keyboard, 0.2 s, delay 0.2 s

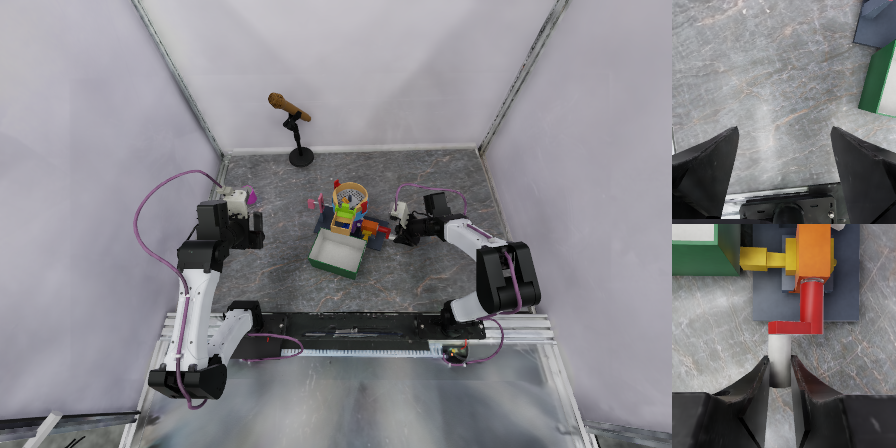R 163 895 454, -72 64 24, 32 1 95, 18. L -287 733 393, 8 70 71, 99 0 -11, 77. Camera 971, -4 87 50, 100 5 0

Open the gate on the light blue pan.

R> d1 f4 w1 x18
